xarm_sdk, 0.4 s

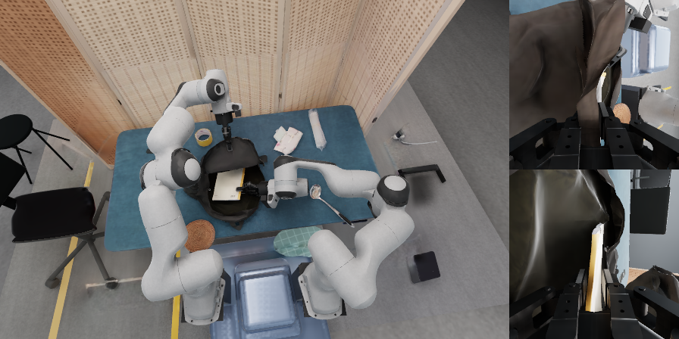R 409 81 59, 16 92 -35, 6 35 94, 18. L 556 118 228, -68 -11 -73, -73 -3 68, 9. Camera -115 6 1225, 48 0 -88, -4 -100 -2
right.set_servo_cartesian([408.6, 80.8, 59.0, 110.8, -0.1, 170.3])
right.set_gripper_position(181)
left.set_servo_cartesian([555.8, 117.8, 227.9, 136.9, -3.6, -84.5])
left.set_gripper_position(89)

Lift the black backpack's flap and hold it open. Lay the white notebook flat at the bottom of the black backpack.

right.set_servo_cartesian([408.0, 75.6, 52.8, 116.2, -0.2, 170.2])
right.set_gripper_position(189)
left.set_servo_cartesian([555.8, 117.5, 227.9, 136.9, -3.6, -84.5])
left.set_gripper_position(4)
